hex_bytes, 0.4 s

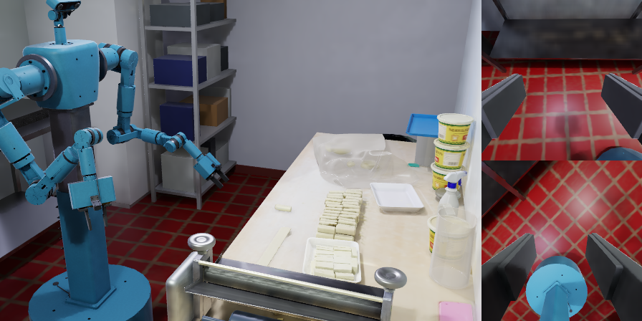R -485 795 1544, 14 96 -25, -88 0 -48, 46. L -86 947 2282, 68 69 -22, -32 1 -95, 72. Base. Head 0 37. Camera 876, 0 34 94, 100 0 0

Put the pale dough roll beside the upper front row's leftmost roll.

8037FD7FF8008008006298008008008008008000008F680E86F800800
